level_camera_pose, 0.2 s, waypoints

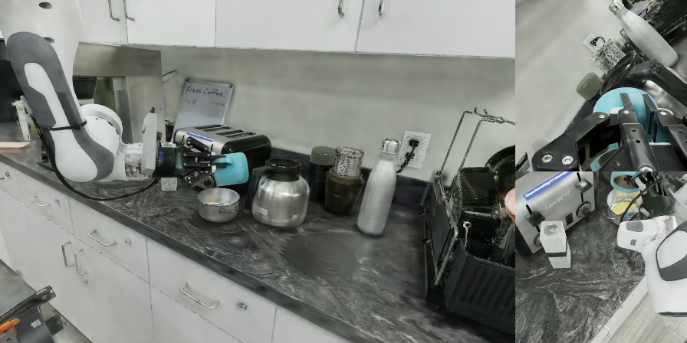R -76 222 648, 97 -1 23, 16 74 -66, 15. Camera 394, 3 35 94, 100 -8 0
R481555412597499523516574434015

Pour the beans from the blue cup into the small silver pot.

R481559411596488526527565429000
